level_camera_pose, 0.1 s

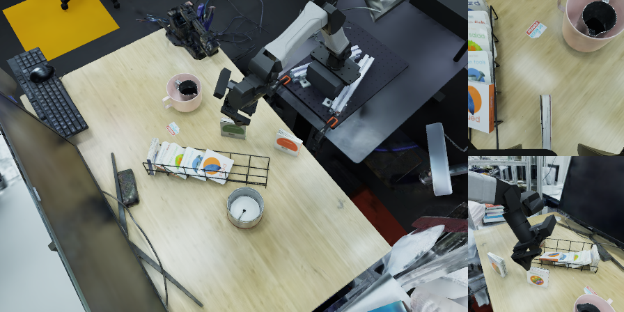R 28 1105 706, -47 87 14, 24 -3 97, 69. Camera 1245, 0 89 45, 100 0 0
R507776426453587514524497597069

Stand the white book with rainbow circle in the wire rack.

R502784427454588510521499598068
